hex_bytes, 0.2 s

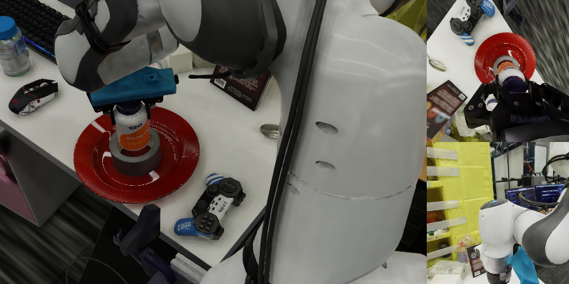R -150 744 673, 0 100 0, -97 0 -23, 63. Camera 875, 1 77 63, 100 -1 0

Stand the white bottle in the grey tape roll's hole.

7FD809801800800800BD1
